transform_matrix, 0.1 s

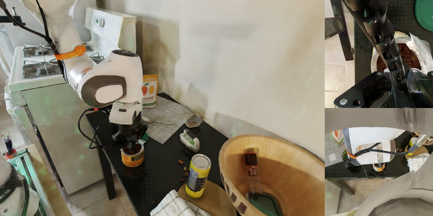R 367 -29 66, 0 1 -100, 100 -9 0, 10. Camera 124 -424 537, 59 60 -54, 73 -68 5
matrix: 0.094 0.996 -0.003 0.367 0.996 -0.094 0.005 -0.029 0.005 -0.004 -1.000 0.066; gripper: 0.010

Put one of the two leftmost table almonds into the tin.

gripper: 0.022
